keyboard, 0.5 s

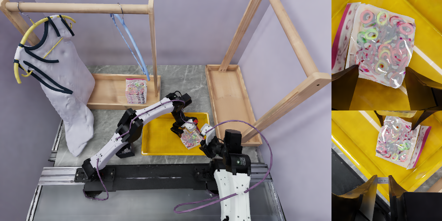R 192 813 237, -55 66 51, 68 0 73, 19. L 124 908 347, 49 67 -56, -75 -2 -66, 74. Camera 936, 1 88 47, 100 -1 0

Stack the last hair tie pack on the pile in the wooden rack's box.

R> a112 r54 s5 i7 q4 j4 x11 L> a117 r70 w7 k1 q12 l2 x14
